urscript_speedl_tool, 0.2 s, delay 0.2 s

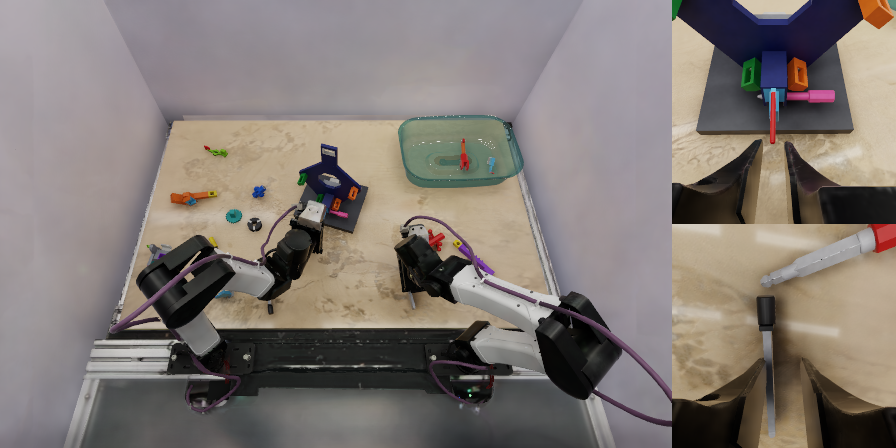R 199 929 349, -4 86 51, 99 -4 15, 29. L -48 878 483, 30 27 91, 95 0 -31, 19. Camera 954, 0 87 48, 100 0 0

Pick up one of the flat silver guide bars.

speedl(in_tool([-0.001, 0.002, 0.013, 0.01, 0.00, 0.00]), a=5) # right
rq_move(169) # right
speedl(in_tool([0.000, 0.000, 0.000, 0.00, 0.00, 0.00]), a=5) # left
rq_move(203) # left
